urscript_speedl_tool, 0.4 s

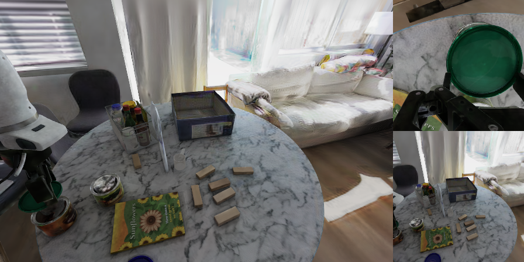R -367 380 270, -6 100 -4, -60 0 80, 79. Camera 504, 0 57 82, 100 -1 0

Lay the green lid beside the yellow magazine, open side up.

speedl(in_tool([-0.042, -0.111, 0.018, -0.02, 0.00, 0.38]), a=5)
rq_move(143)
